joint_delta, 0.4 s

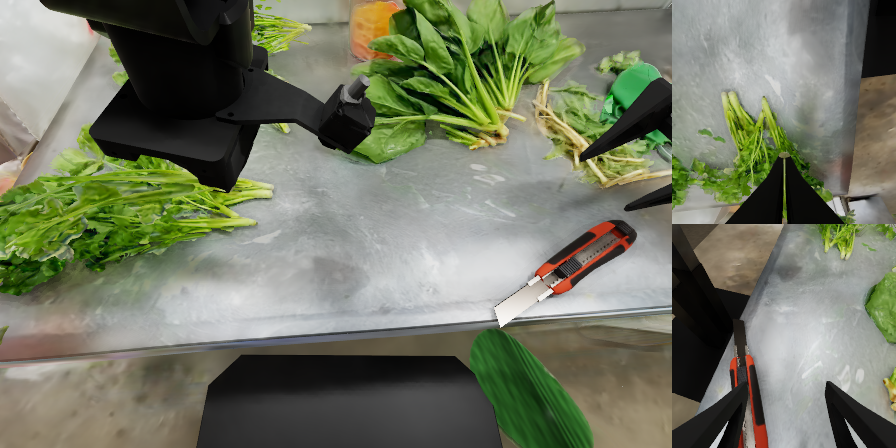R joints -67 70 69 -98 -80 81 34, 404 -240 95, -22 78 -59, 96 29 2, 60. L joints 124 -30 -117 130 106 -8 -75, 375 122 122, 1 16 -99, -99 12 1, 1. Torso joints 220. Base. Camera 220 24 318, 50 1 -86, 1 -100 0

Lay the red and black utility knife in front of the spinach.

R401503595532819584165501 L528506500487531479489499 B500500500
